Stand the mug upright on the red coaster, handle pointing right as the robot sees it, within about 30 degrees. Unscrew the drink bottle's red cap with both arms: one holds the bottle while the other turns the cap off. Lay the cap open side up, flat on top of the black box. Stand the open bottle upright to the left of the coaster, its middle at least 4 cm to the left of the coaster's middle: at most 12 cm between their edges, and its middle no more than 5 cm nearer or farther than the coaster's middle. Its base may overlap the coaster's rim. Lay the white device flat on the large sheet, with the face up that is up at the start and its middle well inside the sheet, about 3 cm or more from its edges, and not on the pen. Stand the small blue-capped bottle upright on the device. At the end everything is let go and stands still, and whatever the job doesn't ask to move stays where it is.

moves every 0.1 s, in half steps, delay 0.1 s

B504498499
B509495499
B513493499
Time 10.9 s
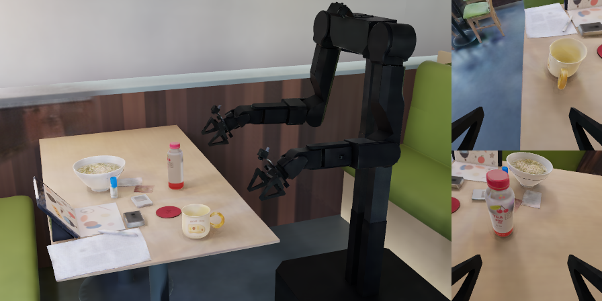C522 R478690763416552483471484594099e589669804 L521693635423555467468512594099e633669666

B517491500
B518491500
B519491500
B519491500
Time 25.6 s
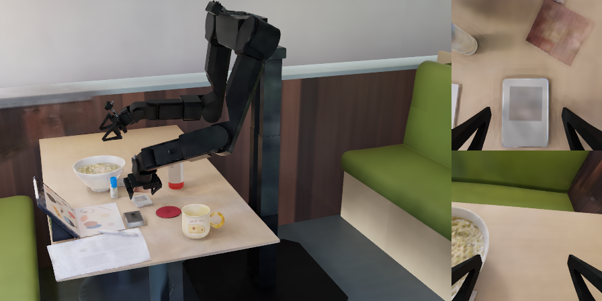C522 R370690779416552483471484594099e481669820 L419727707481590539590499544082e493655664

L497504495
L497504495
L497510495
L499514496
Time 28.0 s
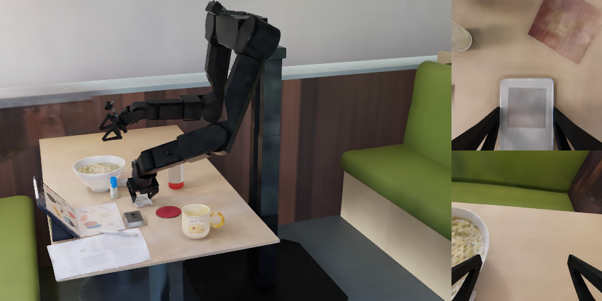C522 R370690779416552483471484594099e481669820 L419730706483592535589500545059e493655665

L492418485505478506490
L496422453503464505490
L499448424503462505490
L499472418501466504490
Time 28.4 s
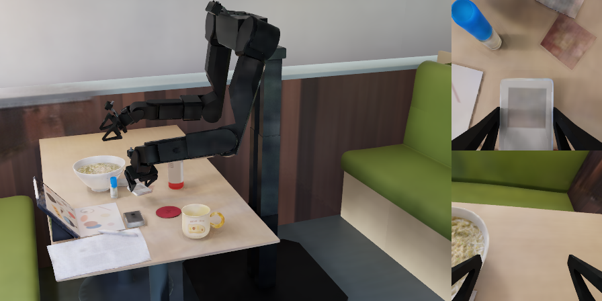C522 R370690779416552483471484594099e481669820 L417716701473590533579501561059e500658665

L500486433500474500490
L504492436502474501490
L502496429502470501490
L505500430503472499490
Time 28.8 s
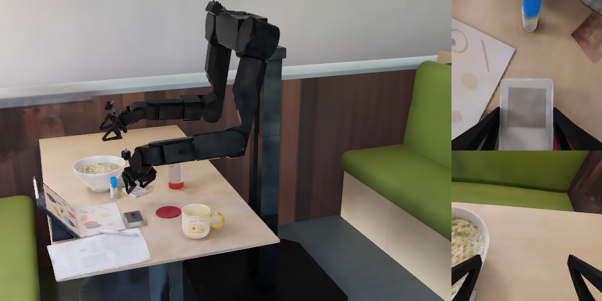C522 R370690779416552483471484594099e481669820 L416714688467590527565501576059e506658662

L507502427501472498490
L505502424501468498490
L507504431503472499490
L511506426503472499490
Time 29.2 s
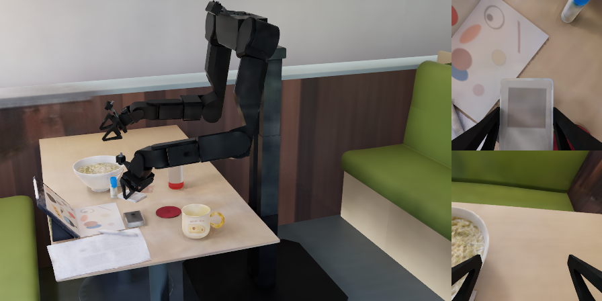C522 R370690779416552483471484594099e481669820 L415713676462590520550502587059e509658661

L508508421501468498490
L510510428501472496490
L512510428501472496490
L508510421503468497490
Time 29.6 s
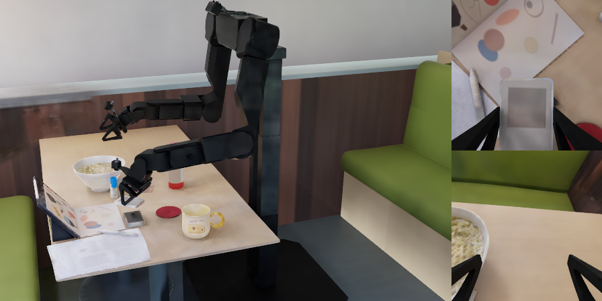C522 R370690779416552483471484594099e481669820 L414713663458590513533502594059e511658659

L508506427503472499490
L510506421501472496490
L507504418501468498490
L503502425503472499490
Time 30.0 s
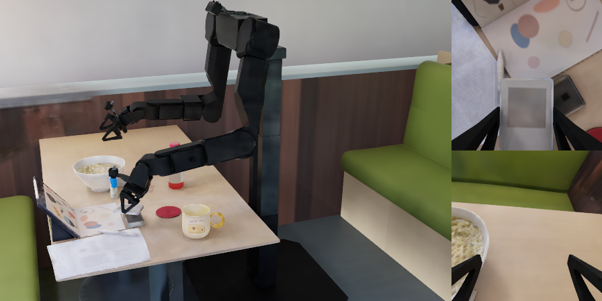C522 R370690779416552483471484594099e481669820 L416715651458590505513501599059e512658659

L500498422502472501490
L496494415500468500490
L499496424500472500490
L500500422500472500490
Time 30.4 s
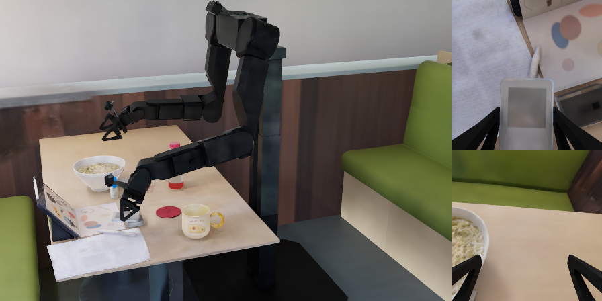C522 R370690779416552483471484594099e481669820 L415714638457590497495500600059e510657658

L501506416500468500490
L503506423501472498490
L505520430501476498490
L504534434501480498490
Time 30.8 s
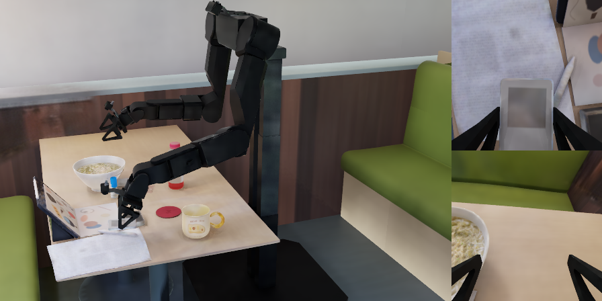C522 R370690779416552483471484594099e481669820 L413716626457590490477500597059e506654656

L510540442501482496490
L513540458501488496490
L513538473501494496490
L512536481
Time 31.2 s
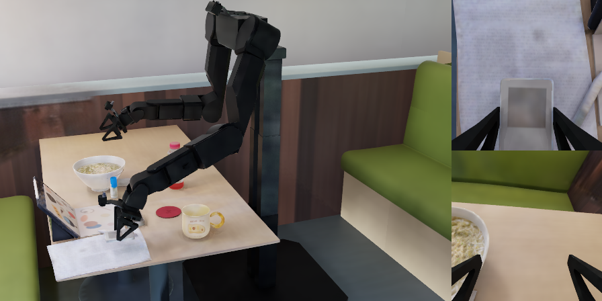C522 R370690779416552483471484594099e481669820 L414723620458590487470499595059e501652654

L509528484
L509518486
L506516489
L505514491
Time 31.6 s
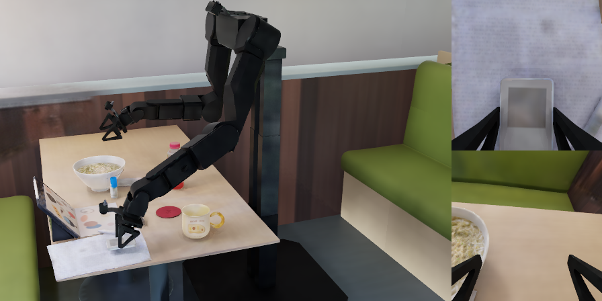C522 R370690779416552483471484594099e481669820 L414727618458590487469499595059e498650653

L503514490
L502516492
L504516495
L503510497
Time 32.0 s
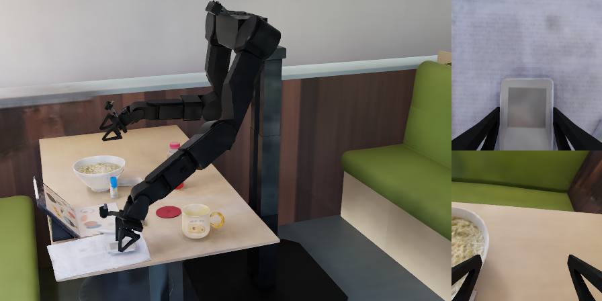C522 R370690779416552483471484594099e481669820 L414730617458590487469500595059e496648653

L503504499
hold
L499498496
L499498496
hold
L499498497500500500521
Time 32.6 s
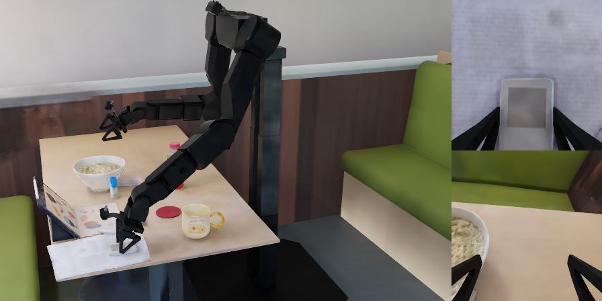C522 R370690779416552483471484594099e481669820 L415730617459590487469500595059e495648652

L499498497500500500521
L500500500500500500519
hold
L502502501
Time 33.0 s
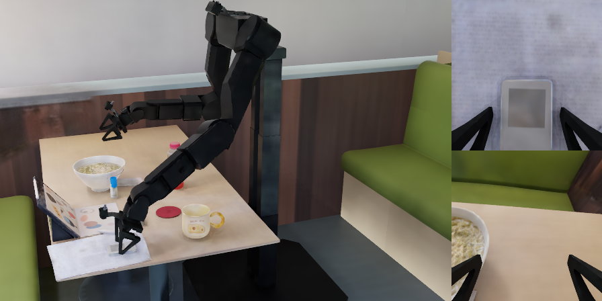C522 R370690779416552483471484594099e481669820 L414730617459590487469500595078e496648653

L502502501
L502504501
L508474502
L511444504
L498410518498512512500
L498394527498522514500
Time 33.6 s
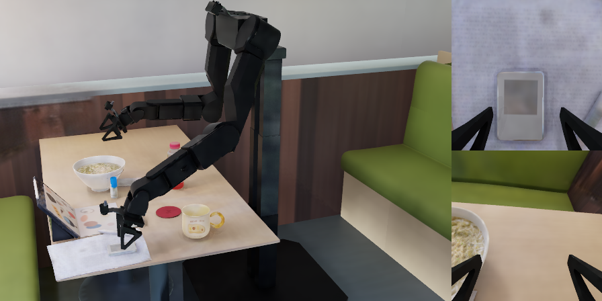C522 R370690779416552483471484594099e481669820 L417724622462592491473498596078e502651654

L487410540495526517500
L480436550496526518500
L487462561501524511500
L490480566501524509500
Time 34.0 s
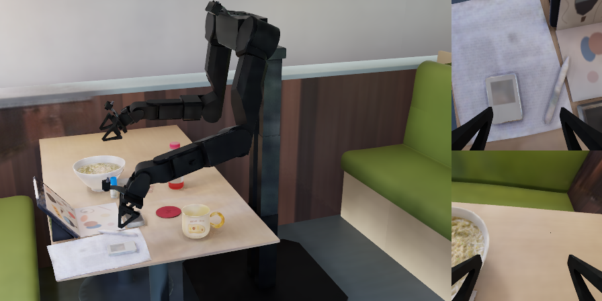C522 R370690779416552483471484594099e481669820 L415711630454589497490498599078e510655655

L486490577501526509500
L486494575501524509500
L482496584503526509494
L482496591506528508494
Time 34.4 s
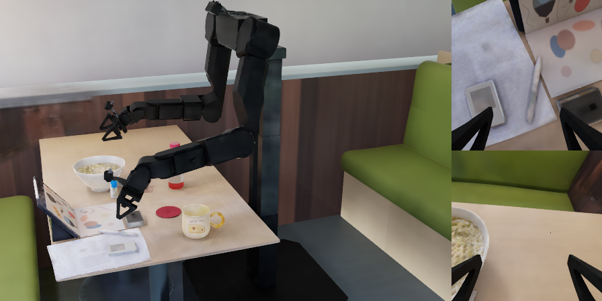C522 R370690779416552483471484594099e481669820 L412710642450586505507498600076e511656656

L483496587506526508500
L483496585505524510495
L485498587503526509495
L485500586502526507500
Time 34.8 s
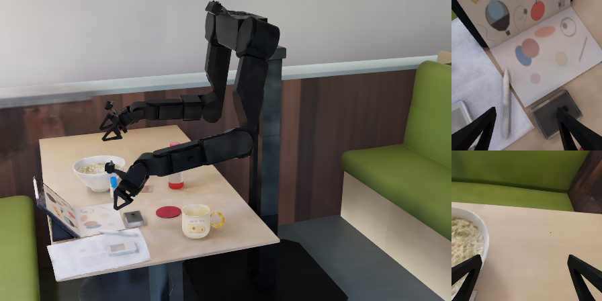C522 R370690779416552483471484594099e481669820 L409709656448584516524496597067e510657658

L485498586502526507500
L483494585504528508500
L480490582503526509500
L476490581501526509492
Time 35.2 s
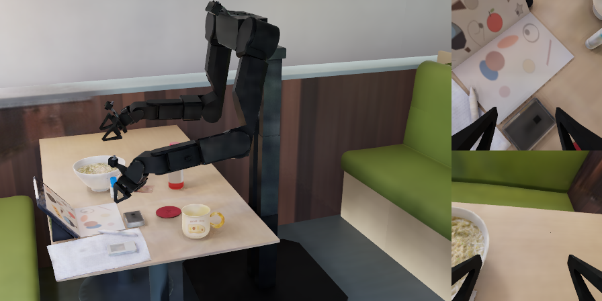C522 R370690779416552483471484594099e481669820 L408711671449582527541496591067e508658660

L473486584503526509492
L473488578503524509495
L480494577502526507500
L483500579503526505500
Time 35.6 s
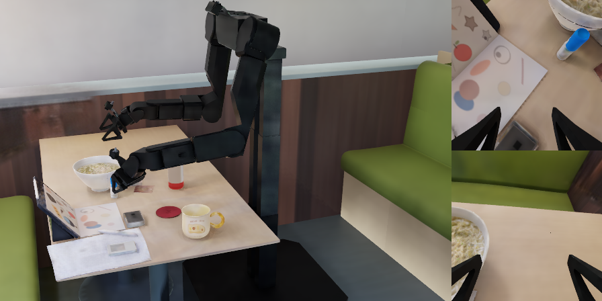C522 R370690779416552483471484594099e481669820 L404709686450578537557497582059e503658662

L481496574502522507500
L483496566503520505495
L486496556503518505495
L486498544501514504500
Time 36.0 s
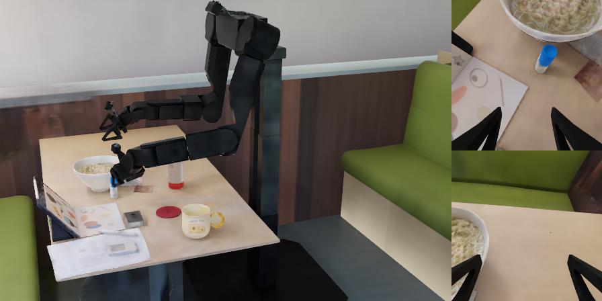C522 R370690779416552483471484594099e481669820 L402709698453576545569499573054e498657664

L490498539501512503500
L492498527502508501500
L493498523501506503500
L493496523
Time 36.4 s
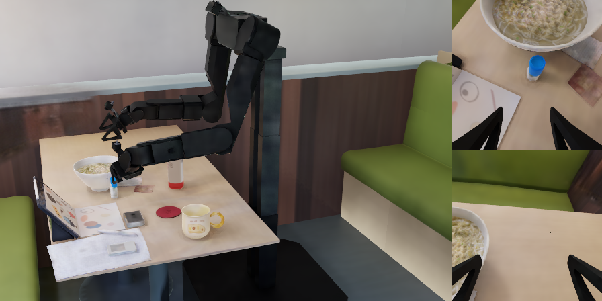C522 R370690779416552483471484594099e481669820 L401709702455575548573500569054e495656665

L494496525501506503500
L493494529501508503500
L490496524501508503500
L490494524501506503500
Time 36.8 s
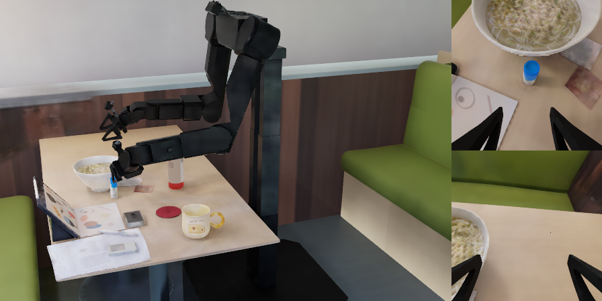C522 R370690779416552483471484594099e481669820 L401709705456574550575500566054e494656666

L492498518
L495498517
L496498511
L495496509
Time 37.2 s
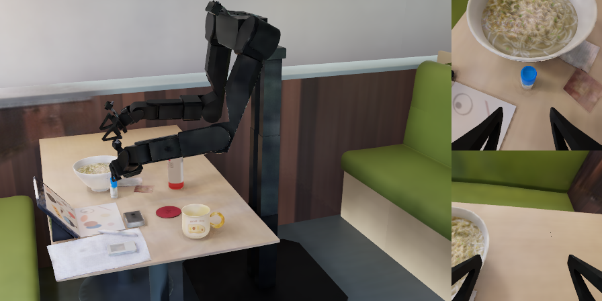C522 R370690779416552483471484594099e481669820 L400709707457574551576500565054e492656666

L495496509
L495496509
L496496507
L496496505
hold
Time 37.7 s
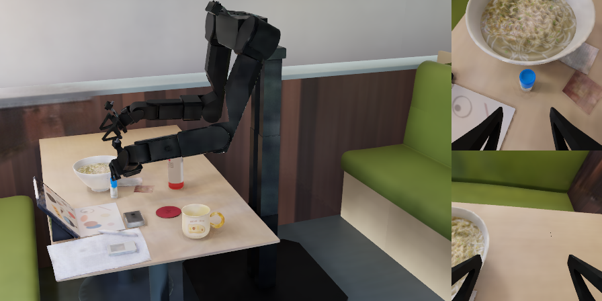C522 R370690779416552483471484594099e481669820 L400708708457574551576500565054e491655667

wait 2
L493520510500500500487
L483538522500502500487
L484548531501502496493
L486548529
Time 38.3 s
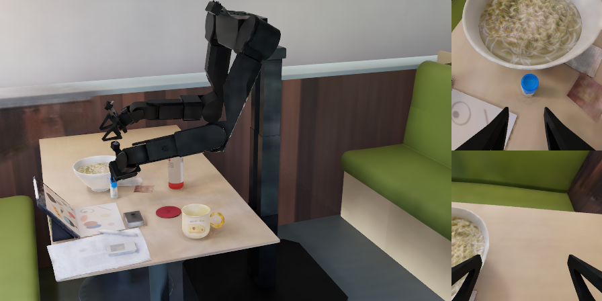C522 R370690779416552483471484594099e481669820 L396713711456573552577501564041e488654669

L492542518
L494536513
L498522506
L501512503
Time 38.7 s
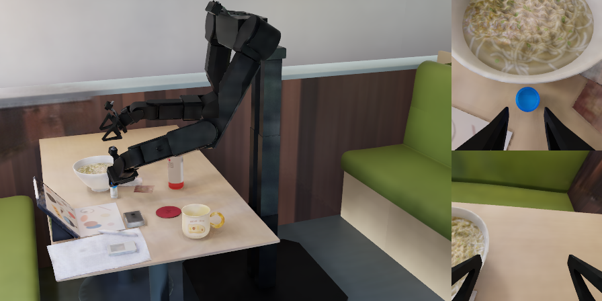C522 R370690779416552483471484594099e481669820 L394719714457574552577500564041e482653672

L503508499
L503508499
L500506500
L499504502
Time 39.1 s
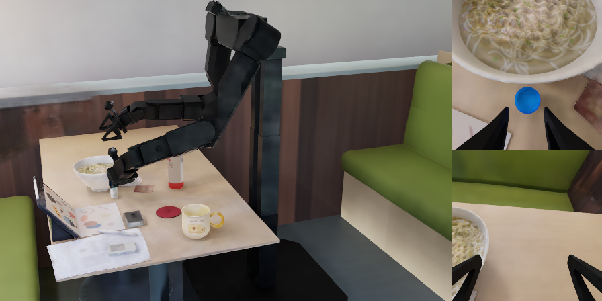C522 R370690779416552483471484594099e481669820 L394719714457574552577500564041e481653673

L496510505
L495514509
L494518511
L494518511
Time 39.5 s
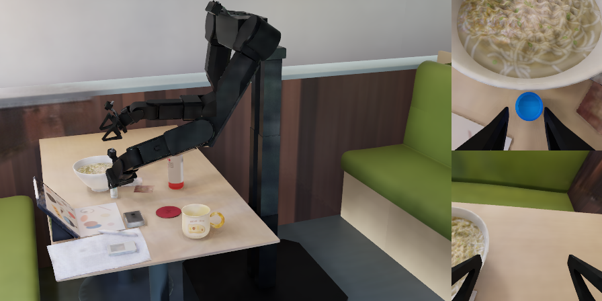C522 R370690779416552483471484594099e481669820 L393721716456574552577500564041e479652674

L499516504
L501514503
L499516502
L498514506
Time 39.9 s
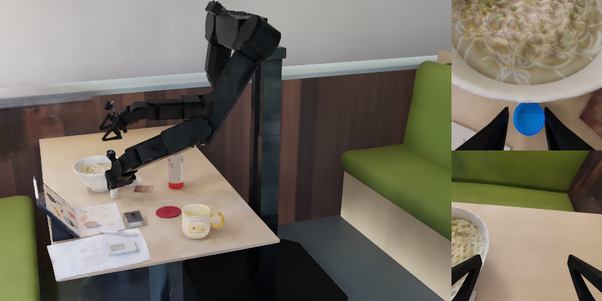C522 R370690779416552483471484594099e481669820 L392723717457574552577500564041e476650675

L497512510
L498514508
L499514504
L502510501
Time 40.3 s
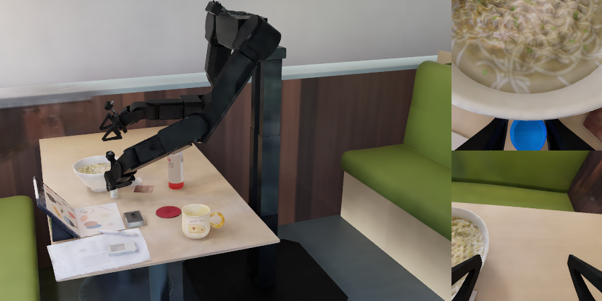C522 R370690779416552483471484594099e481669820 L391725719457574552577500564041e474649677

L503506499
L503506497
L503506499
L503504499500500500460
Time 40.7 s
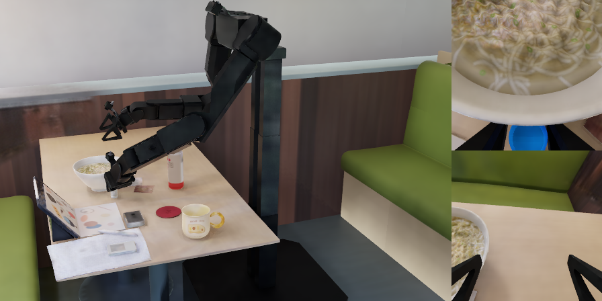C522 R370690779416552483471484594099e481669820 L391725718457574552577500564041e473649677

L502502501500500500460
L502500501500500500473
L500500500500500500475
L500500500500500500476
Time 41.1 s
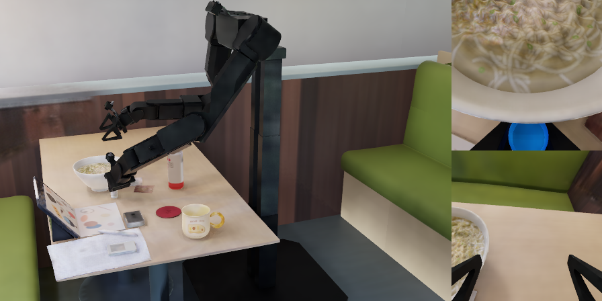C522 R370690779416552483471484594099e481669820 L391725718457574552577500564025e473649677

L502500501500500500476
hold
hold
hold
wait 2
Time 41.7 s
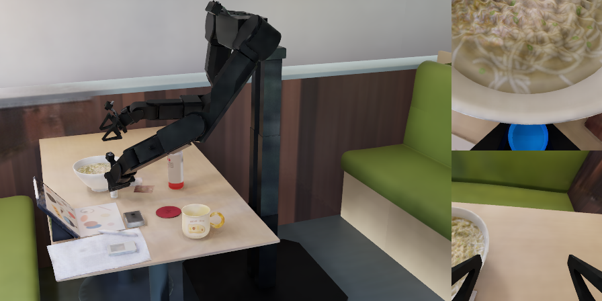C522 R370690779416552483471484594099e481669820 L391725718457574551577500564025e473649677

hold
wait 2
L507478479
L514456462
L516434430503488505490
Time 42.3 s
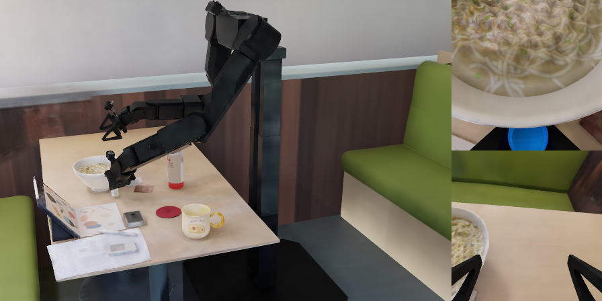C522 R370690779416552483471484594099e481669820 L392721719459575552578499562024e478651675

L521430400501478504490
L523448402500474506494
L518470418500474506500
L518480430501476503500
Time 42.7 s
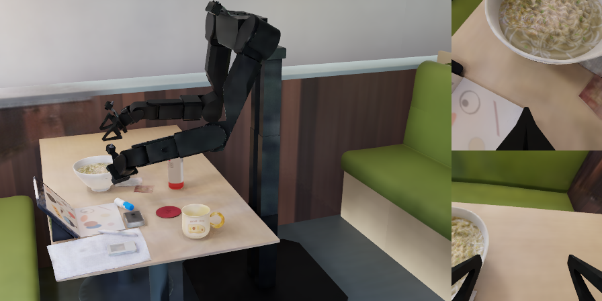C522 R370690779416552483471484594099e481669820 L395711701450574544567500575000e490656668

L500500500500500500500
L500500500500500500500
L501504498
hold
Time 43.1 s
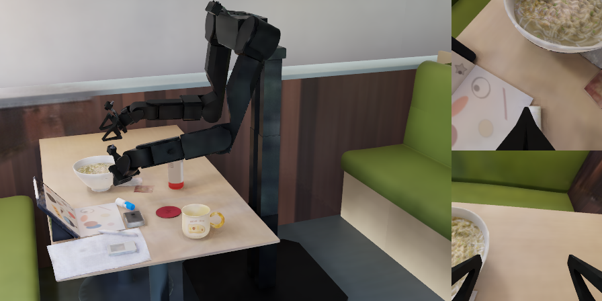C522 R370690779416552483471484594099e481669820 L396710698448575542564501577000e494657667

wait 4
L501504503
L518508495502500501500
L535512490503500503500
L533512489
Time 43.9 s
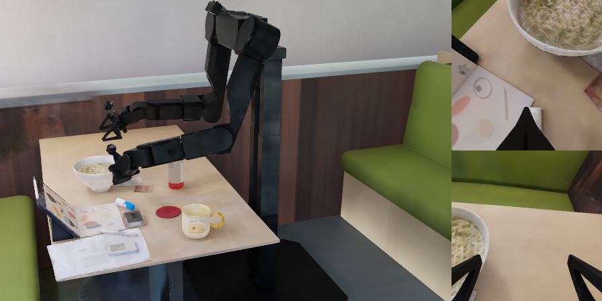C522 R370690779416552483471484594099e481669820 L398710699447572544564500577000e496657667

L531512476500500500531
L522502471499500504531
L519500473499500504524
L524510478497500501506
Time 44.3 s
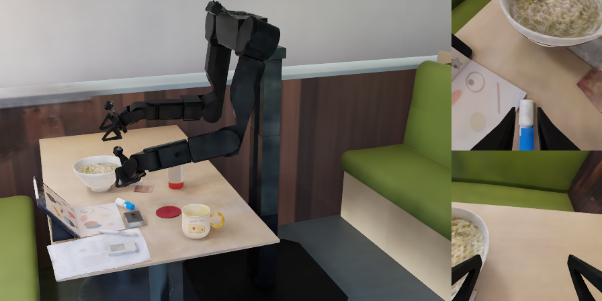C522 R370690779416552483471484594099e481669820 L403712697446571546564499577029e501659666

L521510481499500502516
L516504482499500502516
L517504478497500501510
L517504478
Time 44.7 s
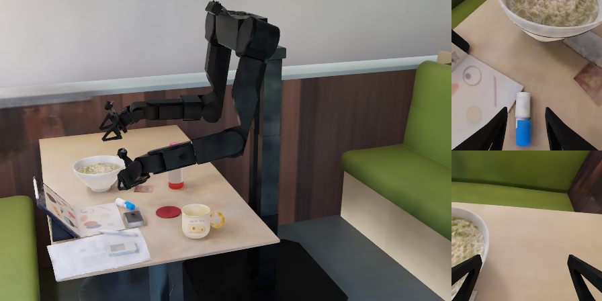C522 R370690779416552483471484594099e481669820 L406713696445570547564499577045e505659665

L517506480
L509504484
L505502485
L502500486
